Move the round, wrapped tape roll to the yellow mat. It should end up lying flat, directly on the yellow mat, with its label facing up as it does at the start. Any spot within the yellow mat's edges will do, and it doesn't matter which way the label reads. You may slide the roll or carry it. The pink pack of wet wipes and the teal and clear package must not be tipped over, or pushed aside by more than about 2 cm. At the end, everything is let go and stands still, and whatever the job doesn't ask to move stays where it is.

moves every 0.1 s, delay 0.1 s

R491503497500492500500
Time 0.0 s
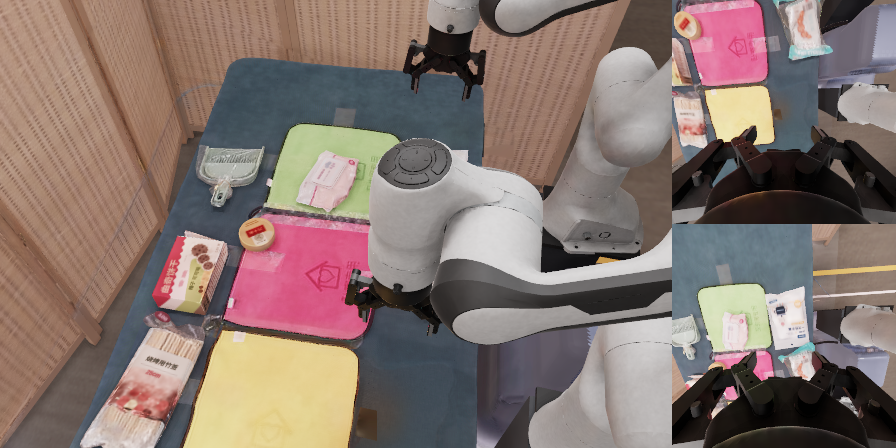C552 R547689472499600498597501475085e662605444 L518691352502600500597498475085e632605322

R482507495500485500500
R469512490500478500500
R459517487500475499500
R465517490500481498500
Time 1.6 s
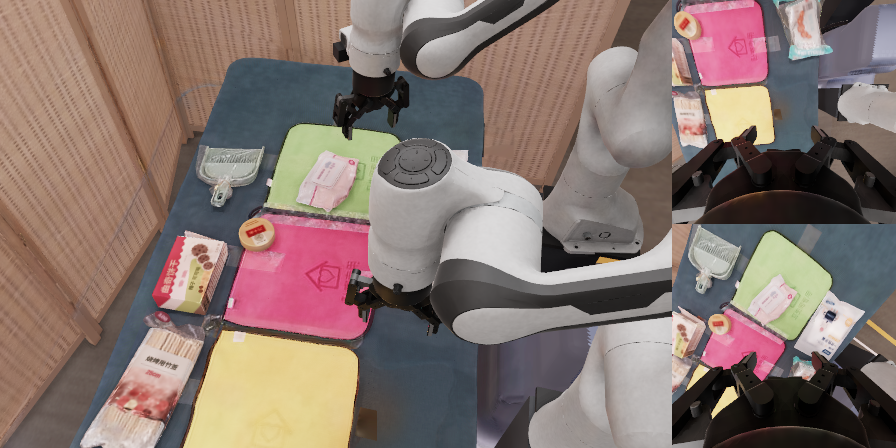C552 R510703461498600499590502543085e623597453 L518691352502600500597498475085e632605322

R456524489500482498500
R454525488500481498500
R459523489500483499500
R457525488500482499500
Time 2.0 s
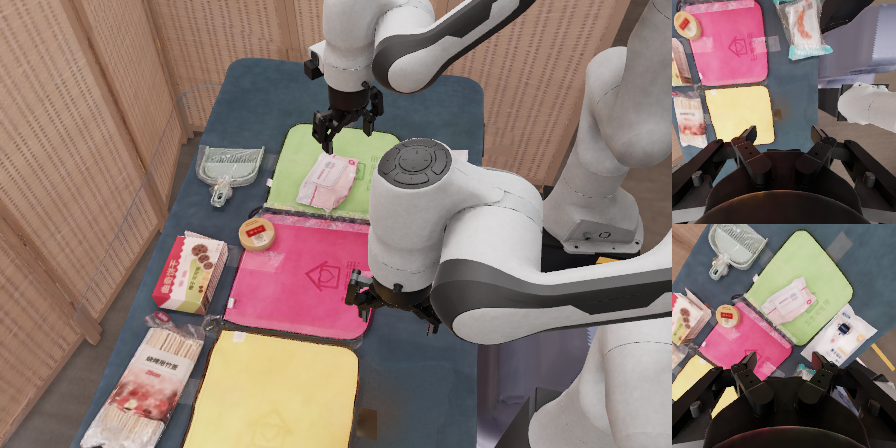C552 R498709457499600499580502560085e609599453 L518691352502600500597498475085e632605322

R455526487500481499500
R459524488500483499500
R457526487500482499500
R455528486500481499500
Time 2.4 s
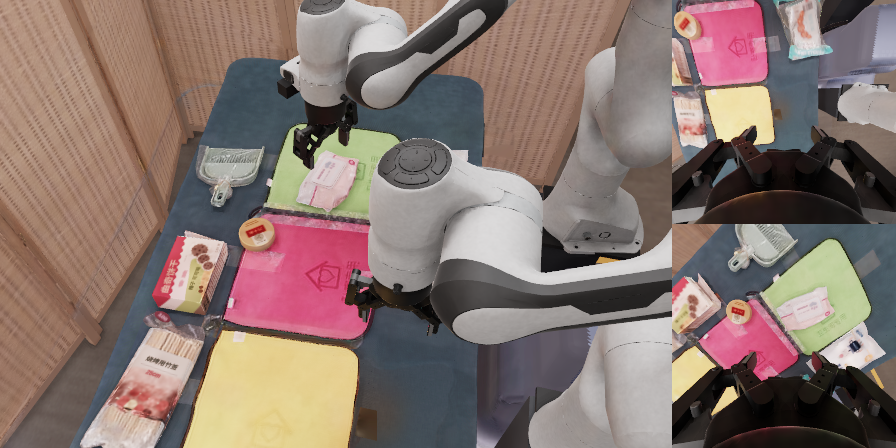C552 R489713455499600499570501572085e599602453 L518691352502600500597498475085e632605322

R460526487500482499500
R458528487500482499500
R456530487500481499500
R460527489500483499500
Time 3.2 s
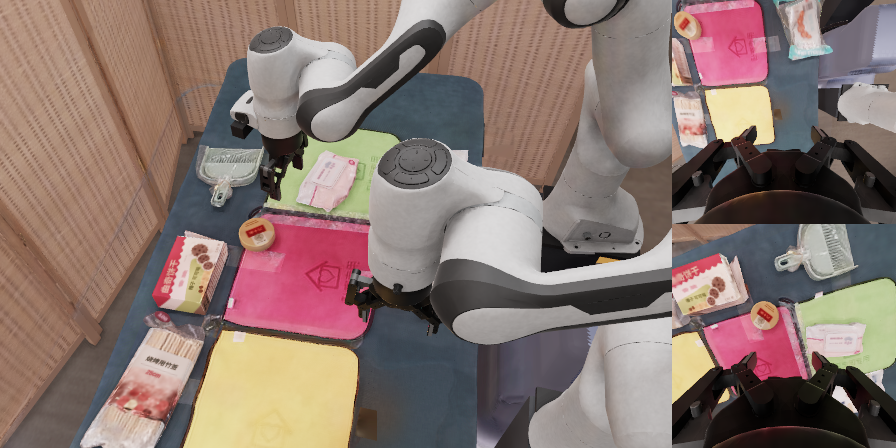C552 R468727447500600498538502593085e577614452 L518691352502600500597498475085e632605322

R461535493502481499500
R465533494502482499500
R468532494501483499500
R472530496501484499500
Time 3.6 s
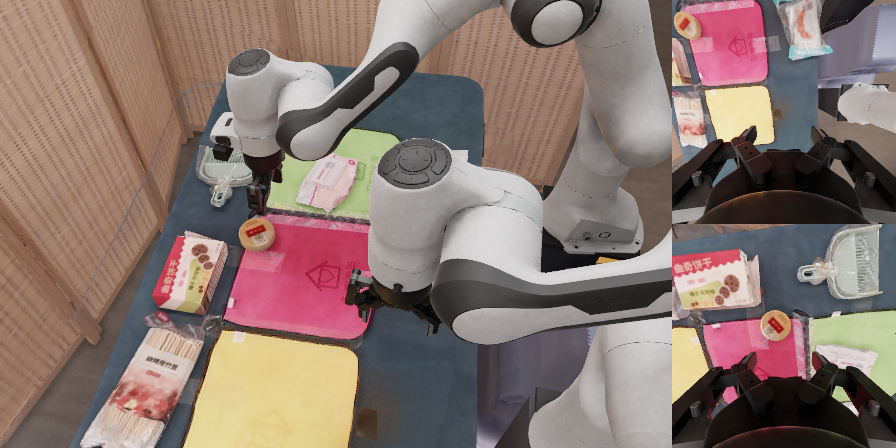C552 R460735444500600499521501598085e569622452 L518691352502600500597498475085e632605322

R476526497501485499500
R480522499501487500500
R485517500501490499500
R488515501501491499500
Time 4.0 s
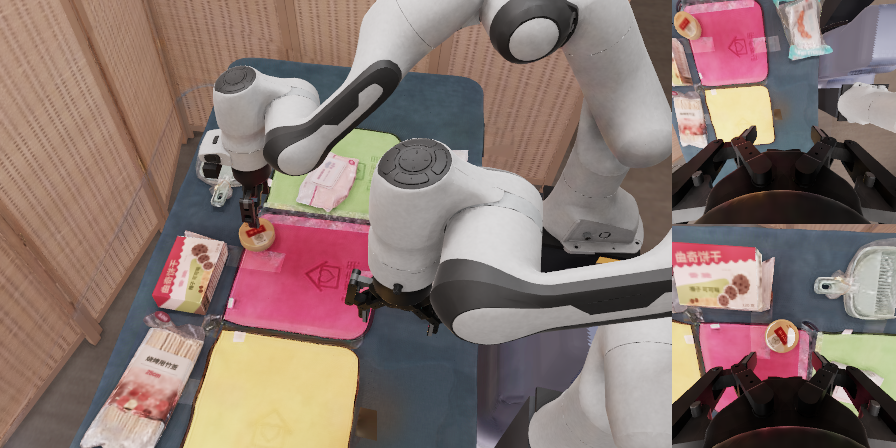C552 R455740443500600499510501599085e564627452 L518691352502600500597498475085e632605322

R490514501501491499500
R491514501501490499500
R492515501501490499500
R492515501501490499500
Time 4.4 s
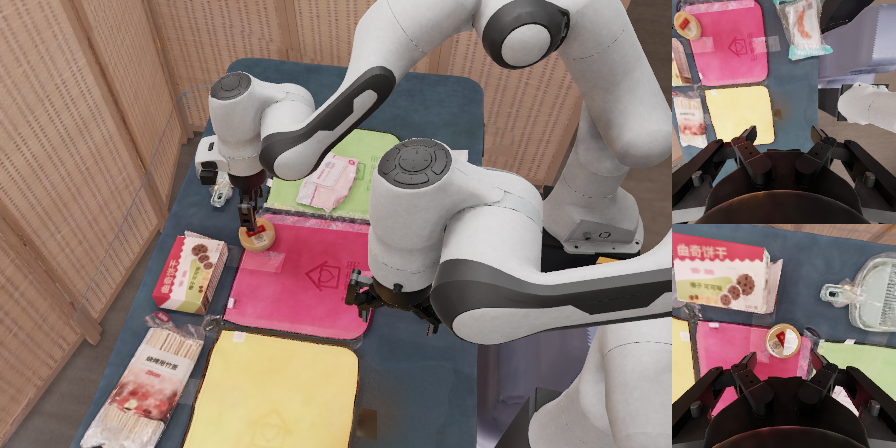C552 R454742442500600499503501600085e562629452 L518691352502600500597498475085e632605322

R491515501501490499500
R492513502501493499500
R494510502501495500500
R495508502500497499500
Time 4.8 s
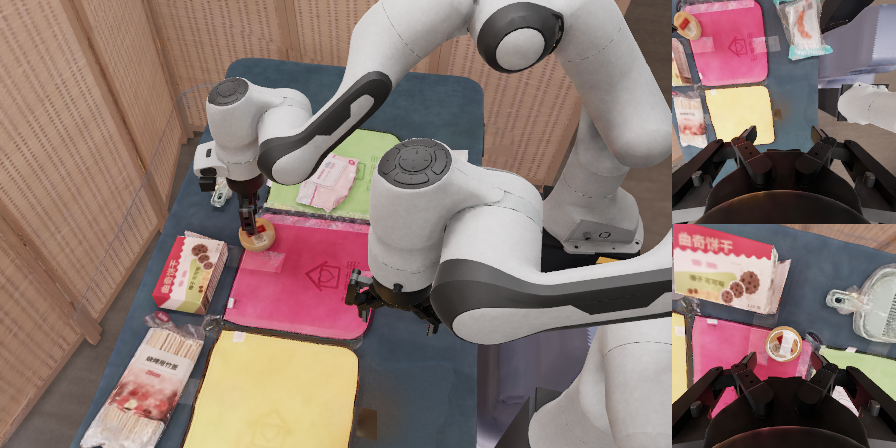C552 R453744442500600500496500600085e561631452 L518691352502600500597498475085e632605322

R496507502
R496506502
R496507502
R497507502
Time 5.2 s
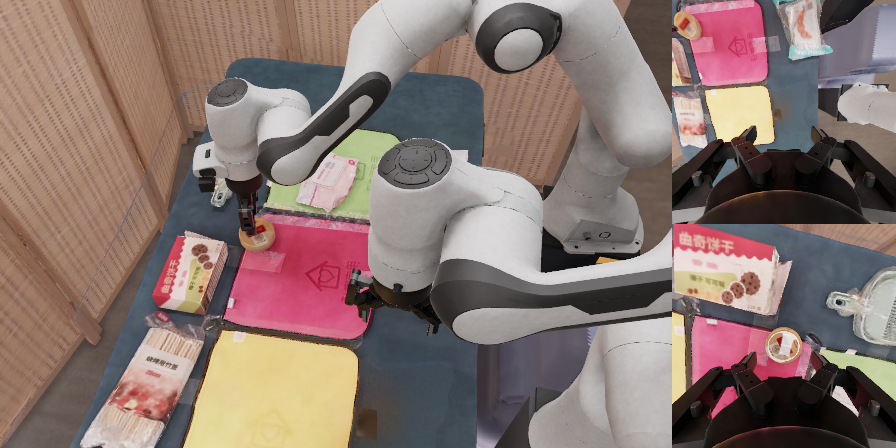C552 R452745442500600499495501600085e560632453 L518691352502600500597498475085e632605322

R498505501
R499503501
hold
R501498499
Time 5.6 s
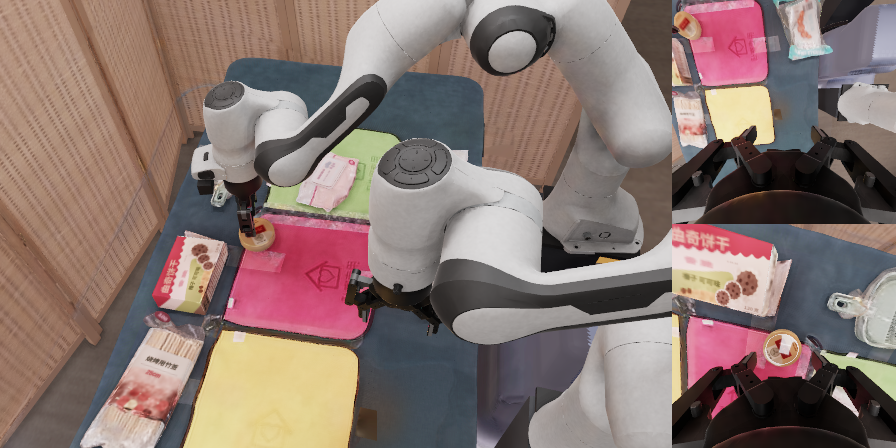C552 R451746443501600499494501600085e559633453 L518691352502600500597498475085e632605322

R501497499
R502498499
R502498500
R502499501
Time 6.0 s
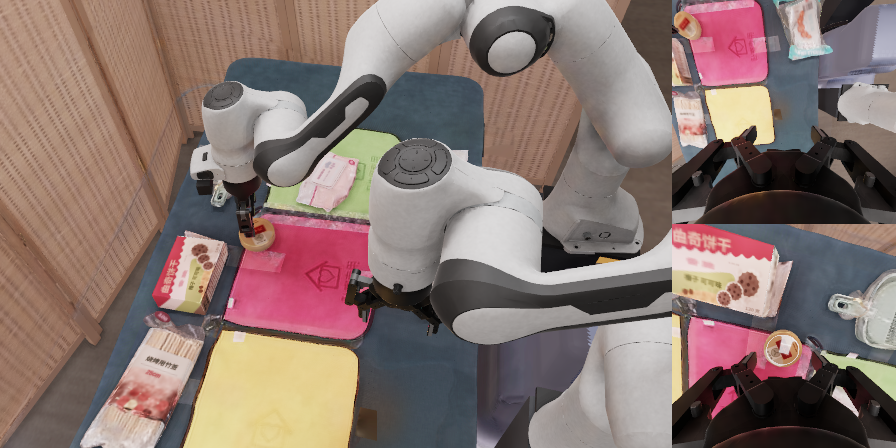C552 R451746443501600499494501600085e559633453 L518691352502600500597498475085e632605322

R502499501
R502499501
R502499501
R502499501
R502499501
R502499501
R502499501
R502499501
R502499501
R502499501
R504511499
R506521498
R505526497
R501528497
R497528498
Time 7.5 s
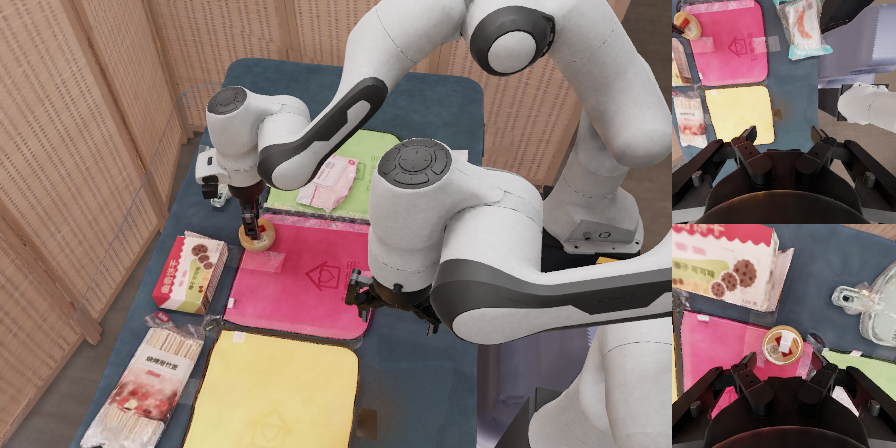C552 R455751443503600500494501600085e559634453 L518691352502600500597498475085e632605322

R493526498
R491524498
R491518498
R490516498
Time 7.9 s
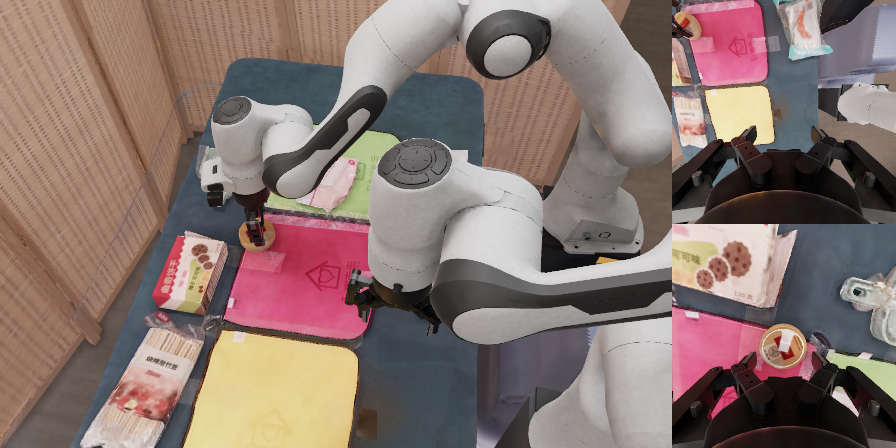C552 R455756443503600499493501600085e558635453 L518691352502600500597498475085e632605322

R490515498
R490516498501501503500
R490518498
R490518498
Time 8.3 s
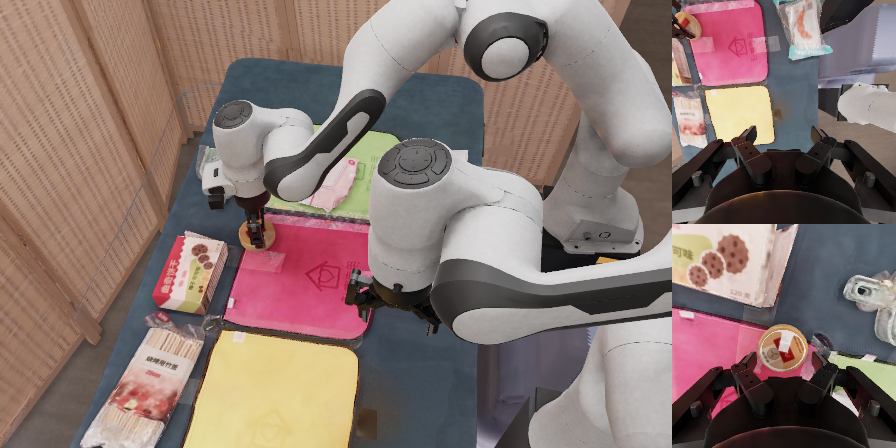C552 R455757443502600500493500600085e557636453 L518691352502600500597498475085e632605322

R491516497
R491513497
R491510497
R490508497
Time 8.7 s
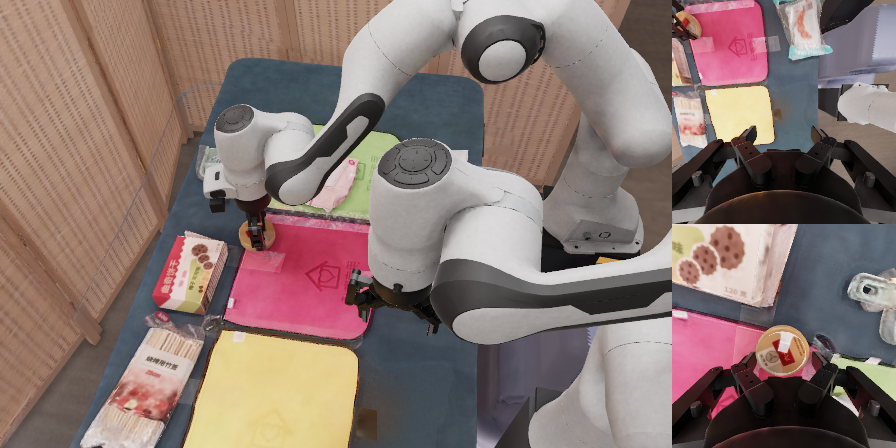C552 R455759443502600500493500600085e556637453 L518691352502600500597498475085e632605322

R490508497
R491508497
R493506498
R494504499
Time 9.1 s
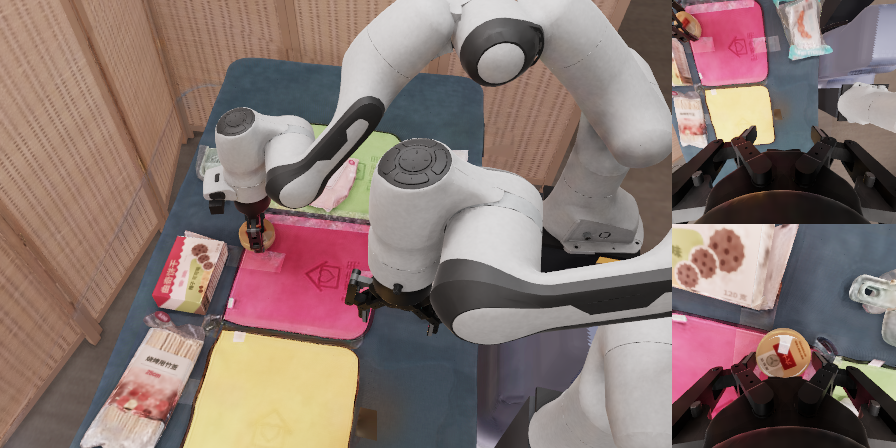C552 R454761442500600500494500600085e556638453 L518691352502600500597498475085e632605322

R496501500
R497499501
R499498501
R501498501
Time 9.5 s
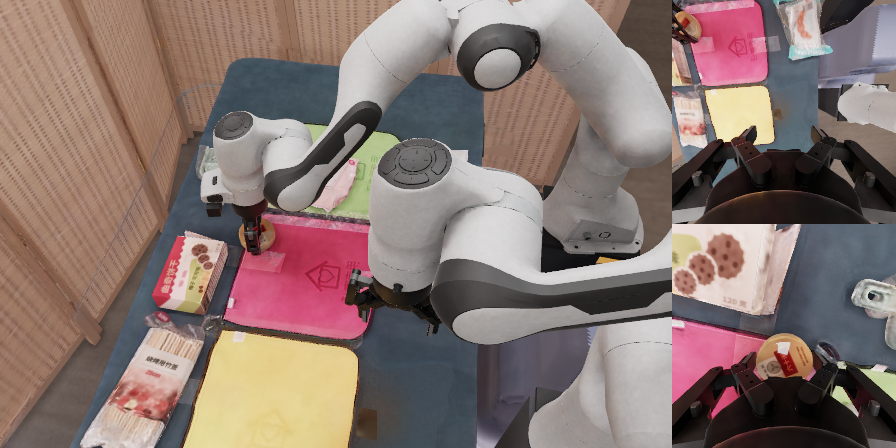C552 R452761442500600500494500600085e555640453 L518691352502600500597498475085e632605322

R502499500
R503499500
R503499500
R503499500
R503499500
R503499500
R503499500
R502499500
R502499500
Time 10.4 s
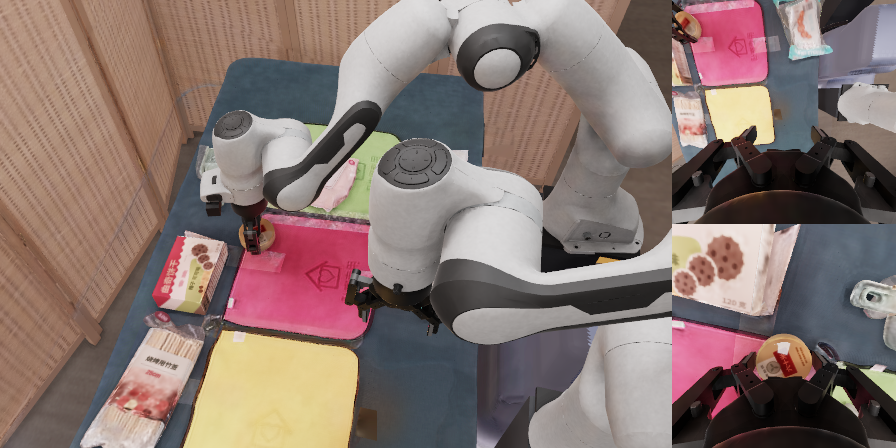C552 R453761442500600501494499600085e555640453 L518691352502600500597498475085e632605322

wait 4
R501499500499500500460
R501499500499500500460
R501499500499500500460
R502500500499500500460
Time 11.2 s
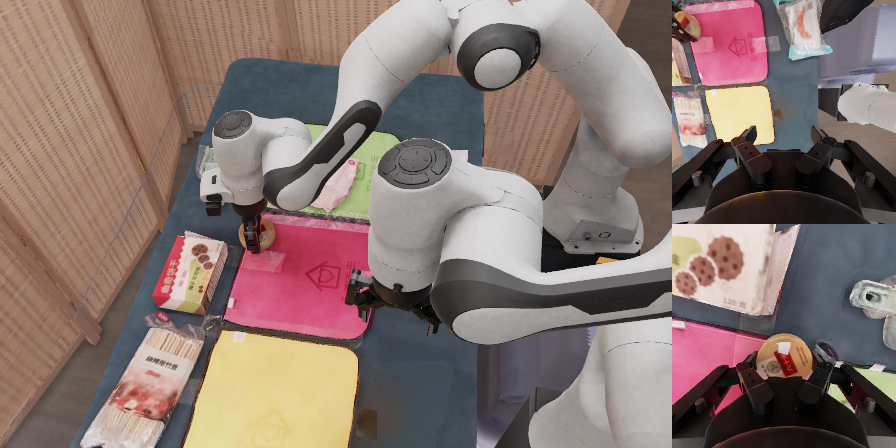C552 R453761442500600501494499600075e555640453 L518691352502600500597498475085e632605322

R501500500499500500460
R501499499499500500460
hold
hold
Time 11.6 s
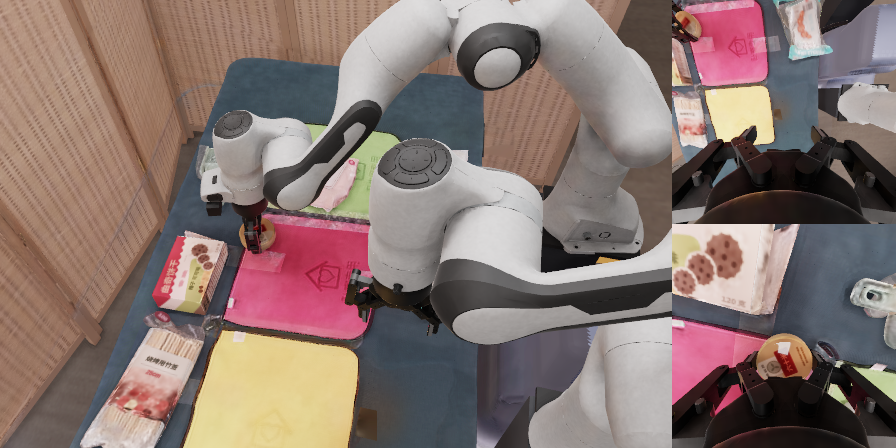C552 R453761442500600500495500600075e555640453 L518691352502600500597498475085e632605322

hold
hold
R501491496500498500490 L502500493
R502482492500497500490 L504500485
R506475481500494500490 L507500474
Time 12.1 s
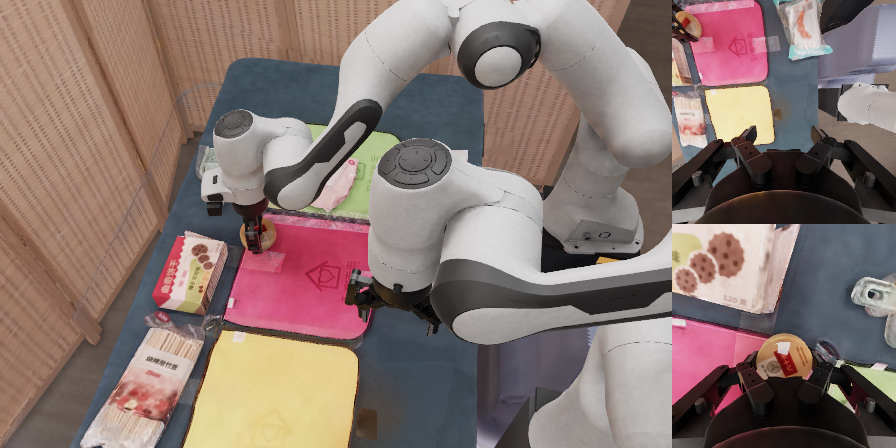C552 R453760441500600500494500600075e556638453 L518691351502600500597498475085e632605322

R511471471500493500490 L511500464
R512476473501493500490 L513501466
R515482468501493499490 L515501466
R516487466502492499490 L515502468
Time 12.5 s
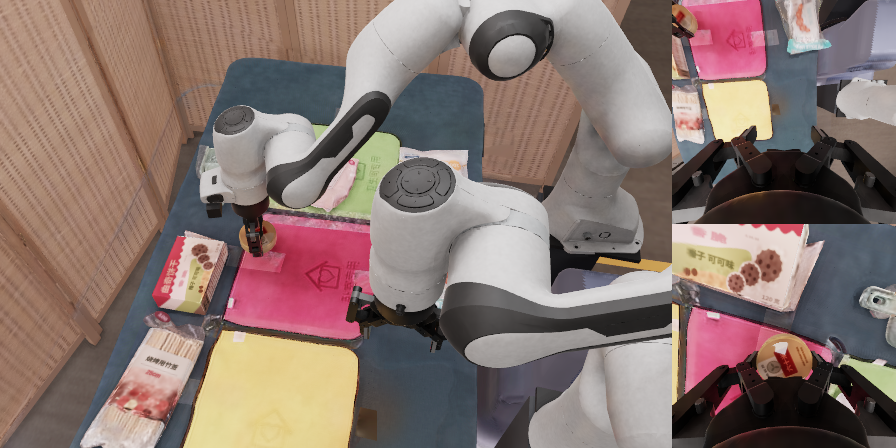C552 R456752433500600498488502599075e559634451 L519690343502600501597498476085e634607322

R517490461502491499490 L516502466
R512494472503493500490 L513502474
R512494470503493500490 L513503475
R513495469503493500490 L513503475
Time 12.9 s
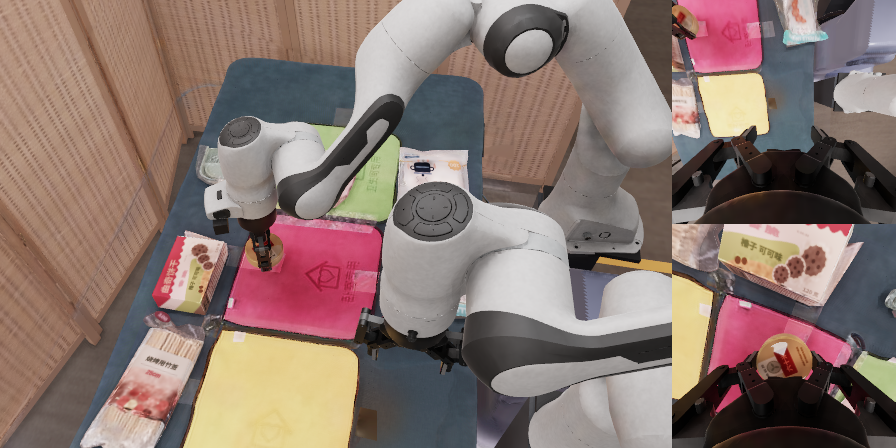C552 R460750422501600498481502598075e561630448 L522690336502600501597498476085e638609322

R514494463502493500490 L514503472
R511496472502495500490 L512503477
R511496470502495501490 L512502479
R511497468503494501490 L511503481
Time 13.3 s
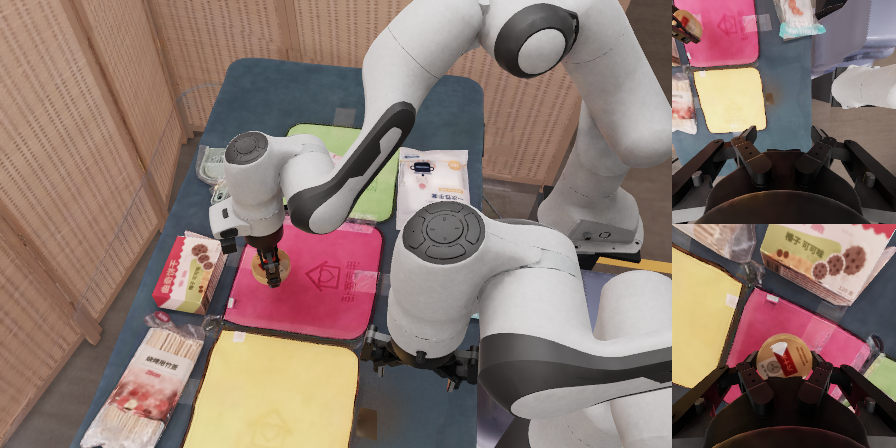C552 R464748411501600498474503596075e563629445 L523690330502600501597498476085e641610322

R513498463503494501490 L512503480
R509499471503496501490 L510503484
R510500468502496501490 L509503488
R510500467502495501490 L508503492
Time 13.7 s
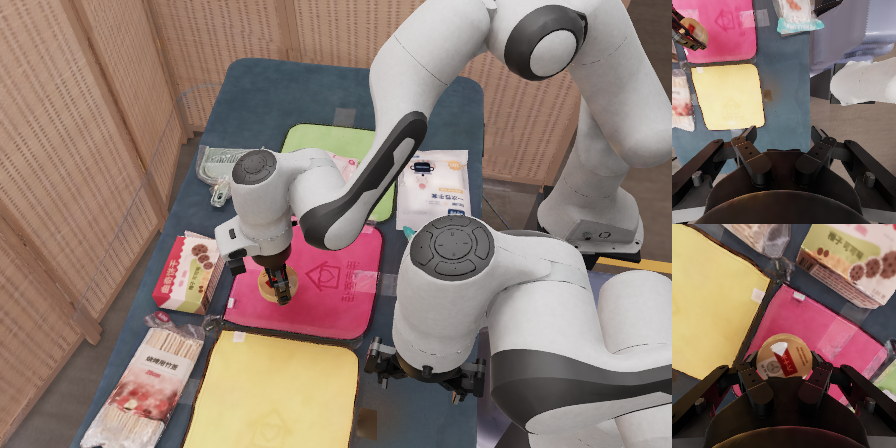C552 R469748399501600498466502594075e564628441 L524690327502600501597499476085e642611322

R512500462502494501490 L508503494
R508500471502496501490 L508503495
R509502469502496501490 L506502496
R509503467502496502490 L504501497
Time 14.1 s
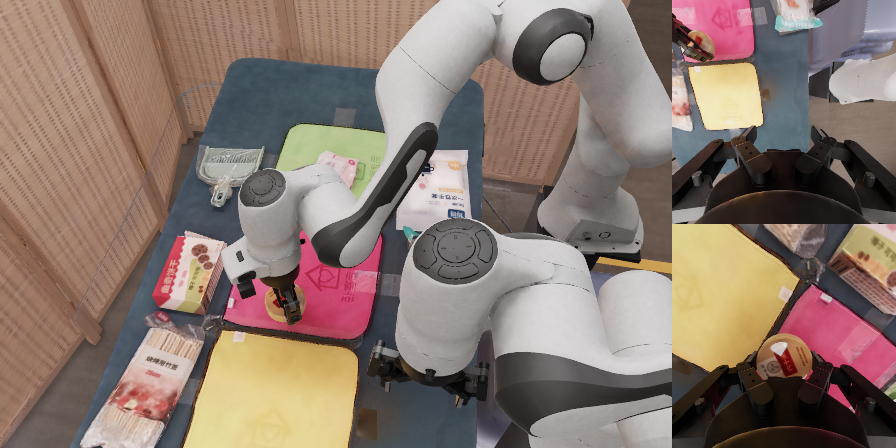C552 R473748390502600498461503592075e565628438 L526691326502600500597498475085e643612322

R511505462502495502490 L502500498
R507505470502496501490
R507507467502496501490
R507510465502496501490
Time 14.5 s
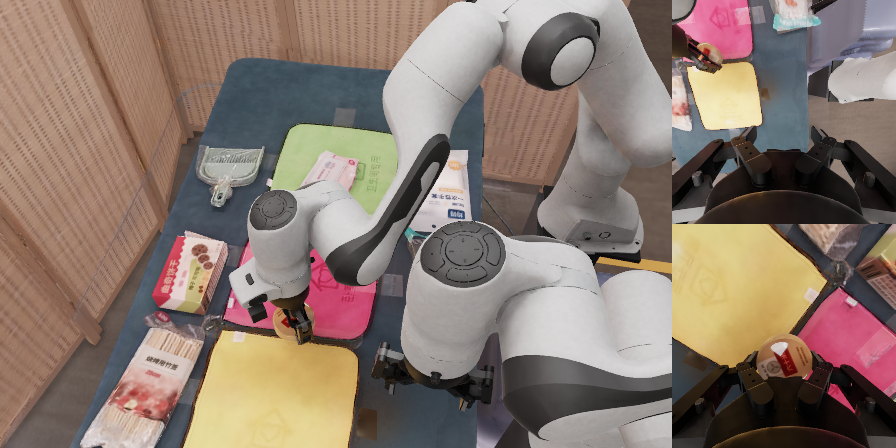C552 R477748380502600498455502589075e566628434 L526691325502600500597498475085e644613322

R508513460502495501490
R504513468502496501490
R503517465502496501490
R500519464501496501490
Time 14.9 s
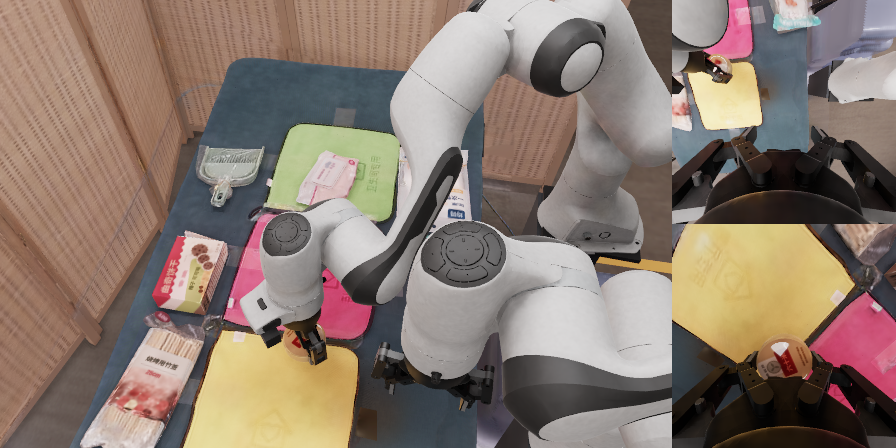C552 R483749369502600499449502586075e566629430 L526691325502600500597498475085e644613322

R498520465501496502490
R497522467501497502490
R495523471501497502490
R493523475
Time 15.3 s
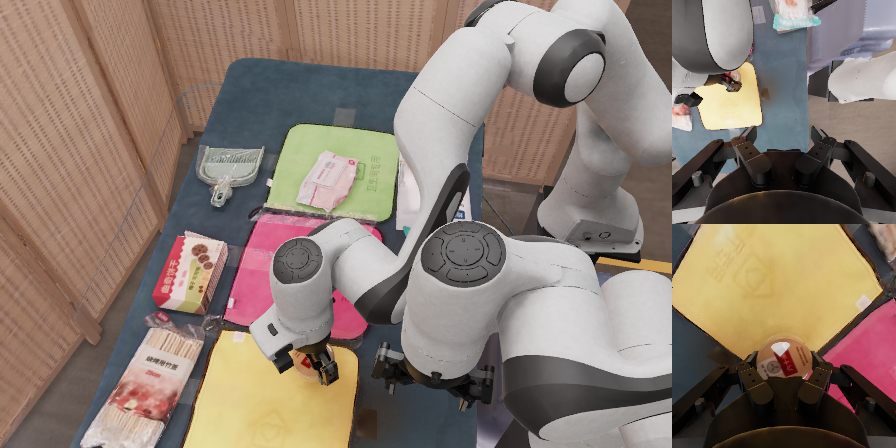C552 R486753362502600500444501583075e565631427 L526691325502600500597498475085e644613322

R491521479500499502490
R489520483
R488518485
R488518487
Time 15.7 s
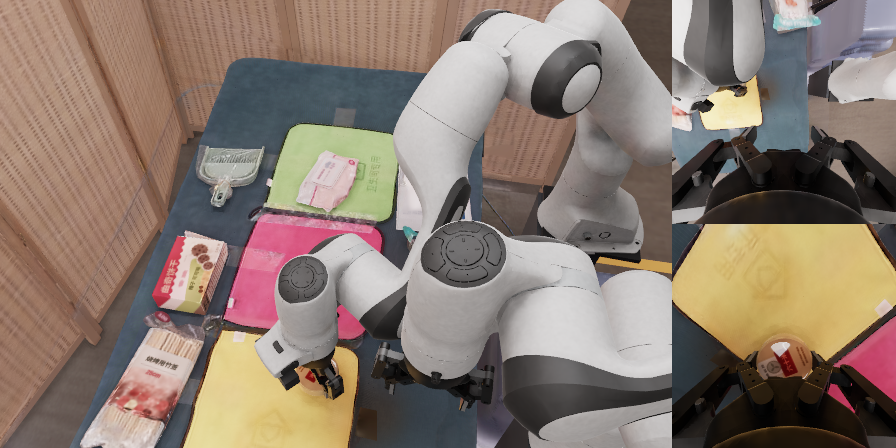C552 R487756359502600500443501582075e564634425 L526691325502600500597498475085e644613322

R489517487
R489516488
R489516489
R489516490
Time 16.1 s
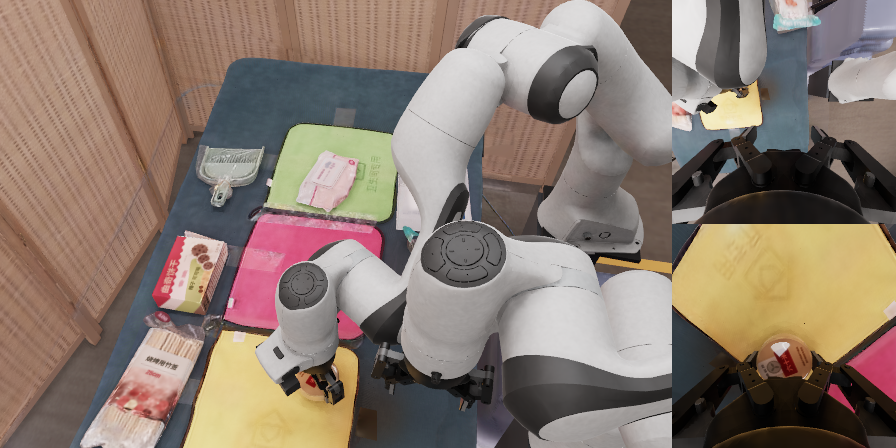C552 R487758358502600500442502582075e564635425 L526691325502600500597498475085e644613322

R488514491
R488512492
R488511492
R488510492
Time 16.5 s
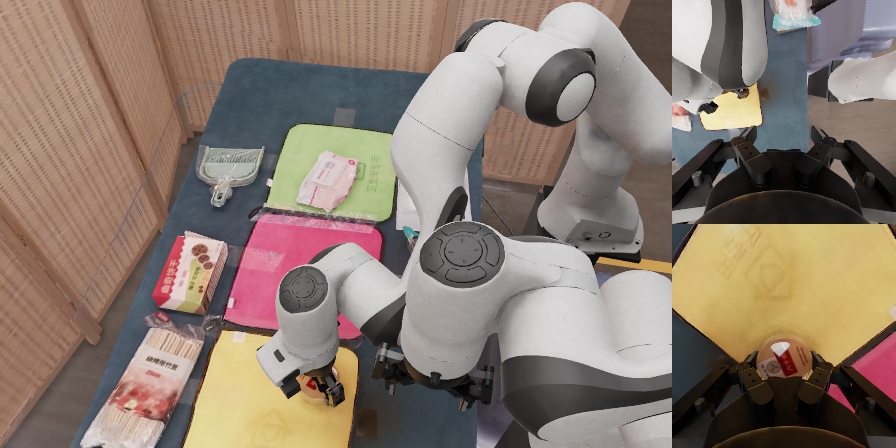C552 R487759357502600499442502582075e563636424 L526691325502600500597498475085e644612322

R488510492
R488510493
R489509493
R491507495
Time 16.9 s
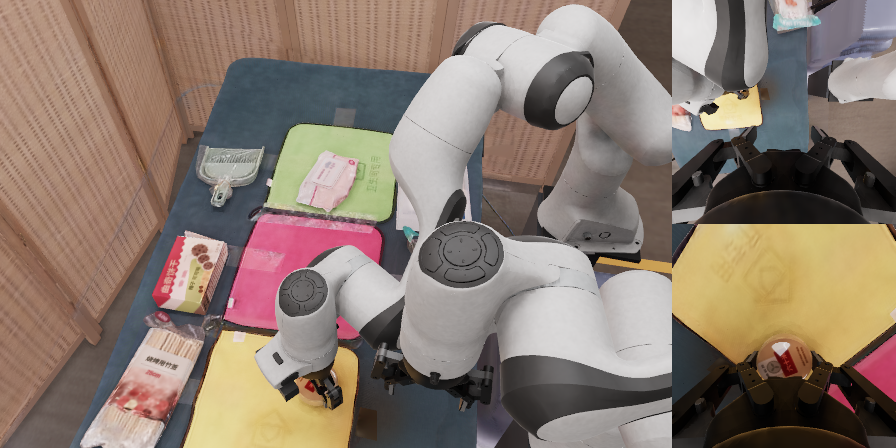C552 R486761356501600500443501582075e563638423 L526691325502600500597498475085e644612322

R494503498
R497502500
R500502502
R501502503
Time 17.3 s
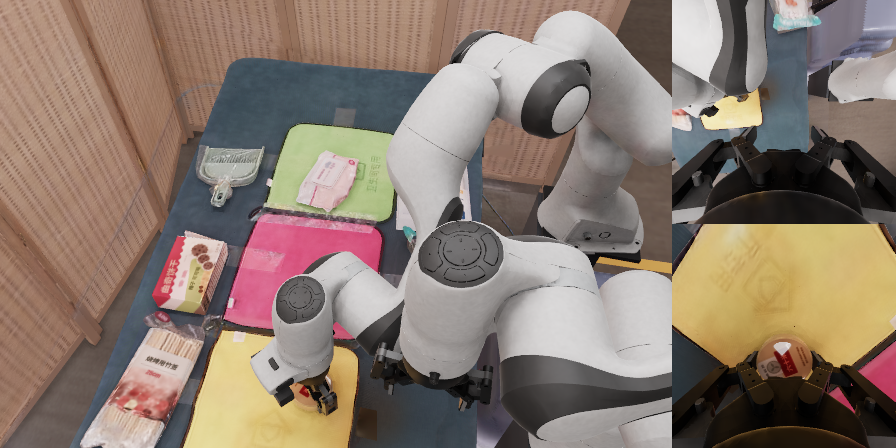C552 R484761355500600500444500583075e562639422 L526691325502600500597498475085e644612322

R502502503
R502502503
R502502503500500499514
R502502503500500499510
R502502503500500499510
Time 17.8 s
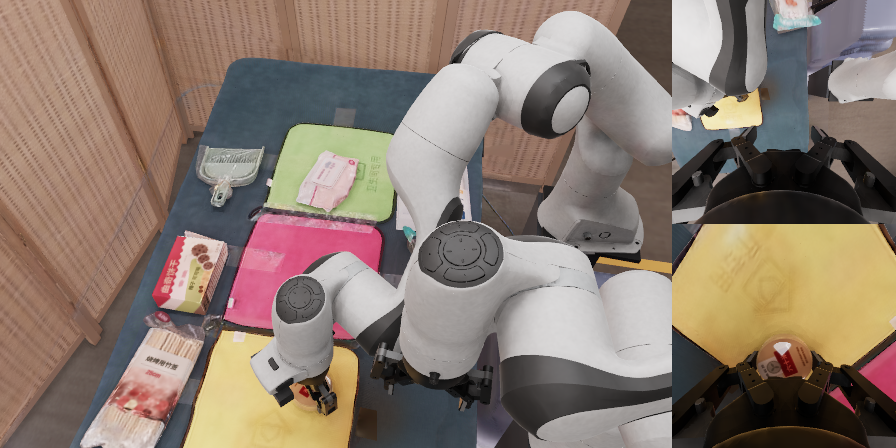C552 R484761355500600500444500583079e562640422 L526691325502600500597498475085e644612322

R502501502500500499506
R501498500
R501494498
R501494498
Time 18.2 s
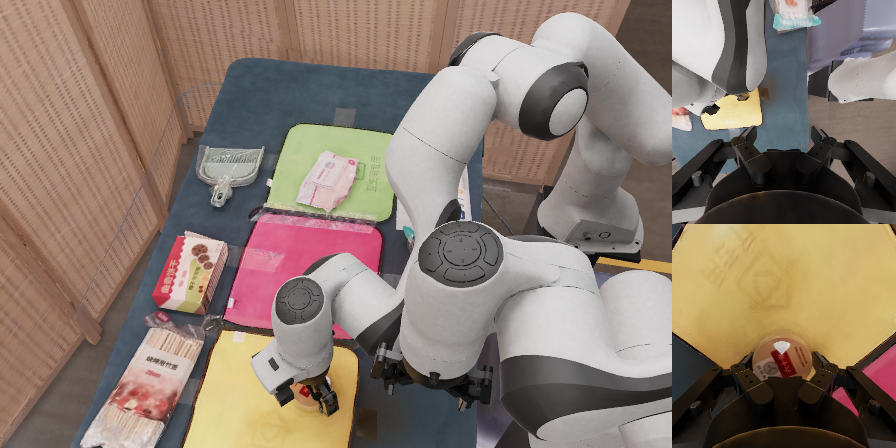C552 R484763356500600500444500583085e562640422 L526691325502600500597498475085e644612322

R501494498
R501494498
R501495499
R500495499
R500487501
R500479501
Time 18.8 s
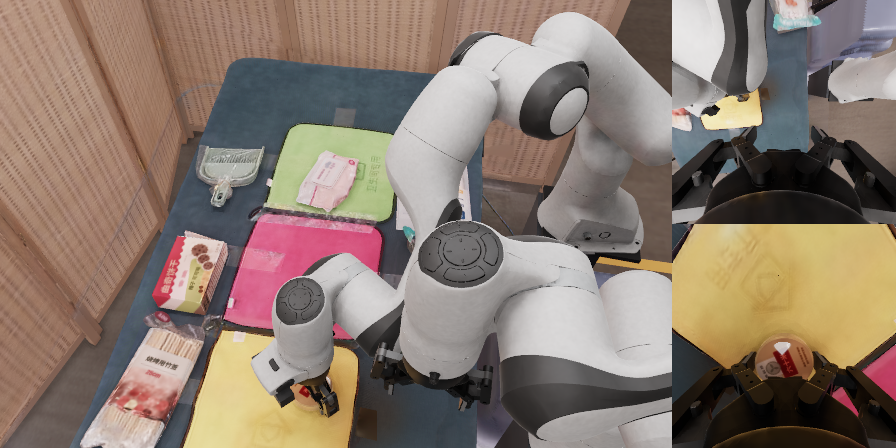C552 R484761355500600500444500583085e562639423 L526691325502600500597498475085e644612322

R501462502
R503448503
R504440503
R506438503
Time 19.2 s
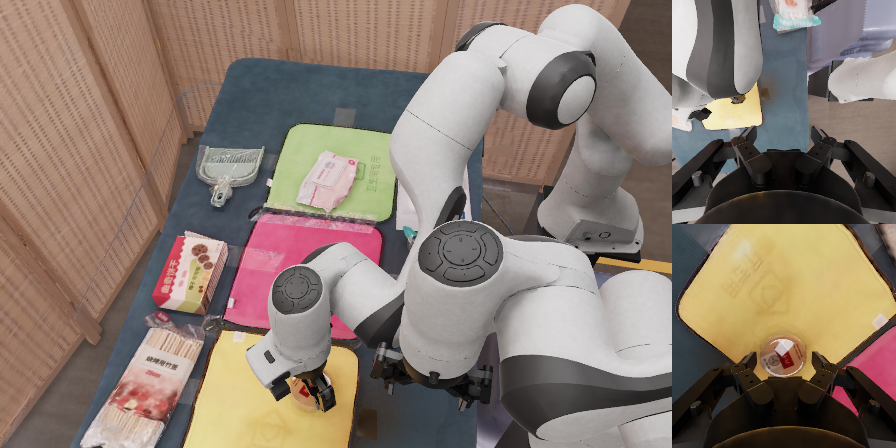C552 R483750355499600500444499583085e564635424 L526691325502600500597498475085e644612322

R508457503
R509478502
R510496502499500497500
R510507502499500497500
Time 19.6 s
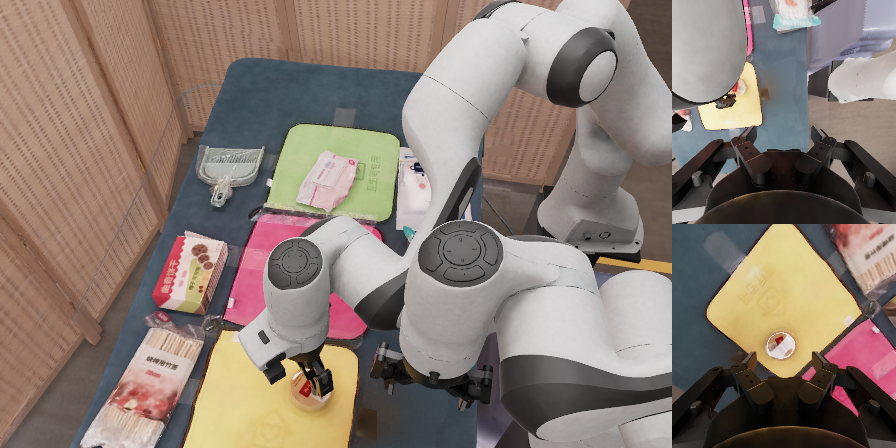C552 R482737355497600501444498583085e568629426 L526691325502600500597498475085e644612322

R510508502499500496500
R508506501499500497500
R505504501
R502501500
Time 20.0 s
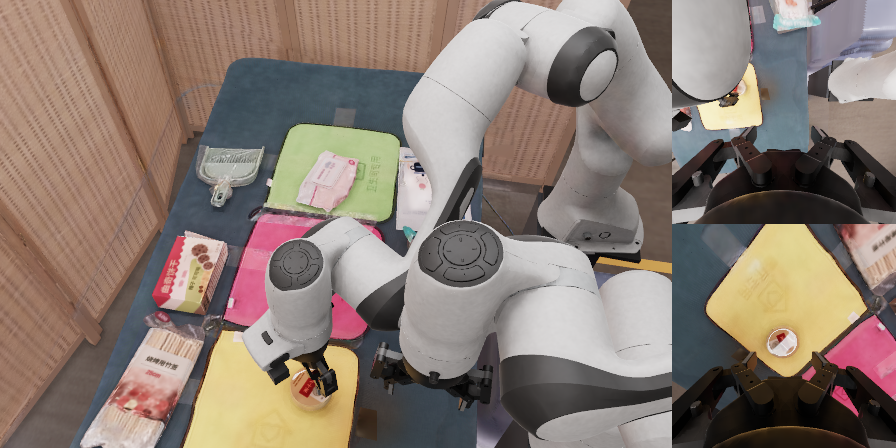C552 R485739355500600500444500583085e568629426 L526691325502600500597498475085e644612322

hold
hold
hold
hold
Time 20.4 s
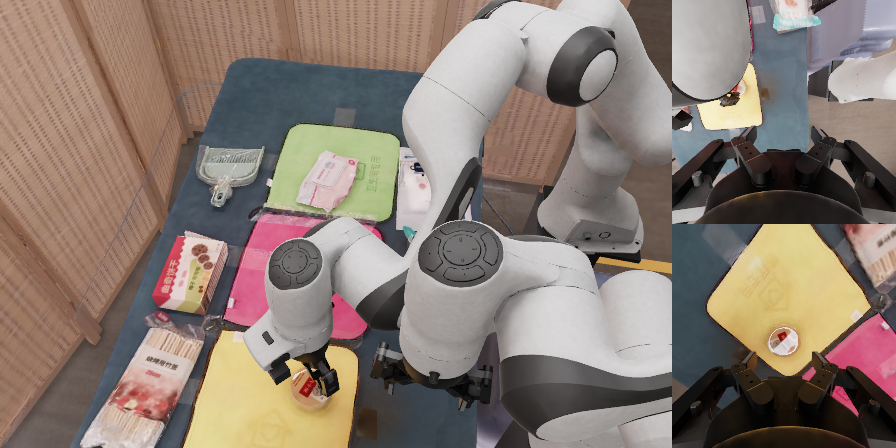C552 R484739355501600500444500583085e568629426 L526691325502600500597498475085e644612322

hold
hold
hold
hold
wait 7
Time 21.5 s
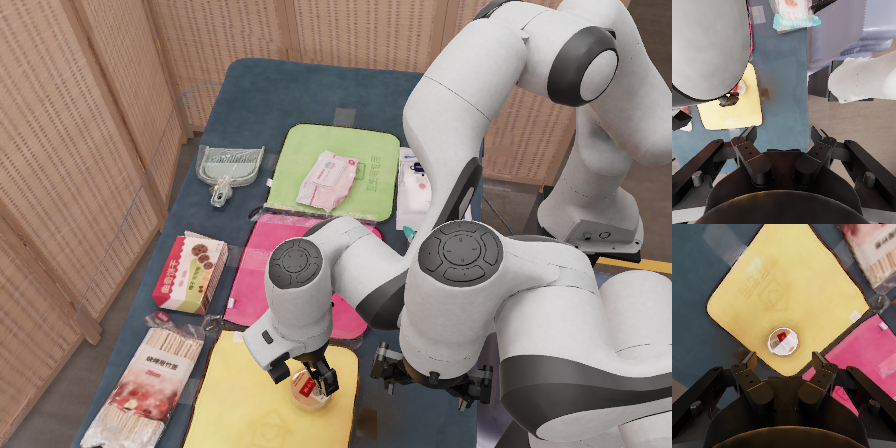C552 R484739355500600500444500583085e568629426 L526691325502600500597498475085e644612322

done
